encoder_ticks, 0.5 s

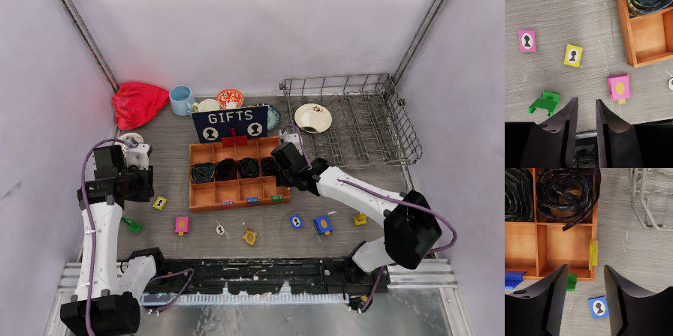R joints 42 83 58 -30 21 29, 285 -106 127, 63 8 -77, 13 -99 -1, 37. L joints 9 53 55 -59 11 16, 208 318 193, 56 -9 -82, -16 -99 0, 16. Camera -167 -5 978, 50 1 -87, -1 -100 -2
2520,2998,2702,1706,2292,2373,37,2151,2648,2674,1380,2171,2235,16

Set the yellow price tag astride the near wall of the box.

2520,2986,2672,1745,2310,2366,36,2151,2648,2674,1380,2171,2235,16
